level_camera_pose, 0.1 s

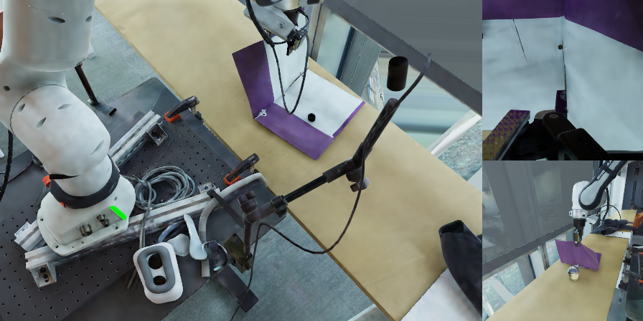R 112 779 852, -1 100 9, -77 -6 64, 60. Camera 990, 0 86 51, 100 0 0
R528695463499600509423494564060

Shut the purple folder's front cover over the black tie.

R537694456489597523423477560060
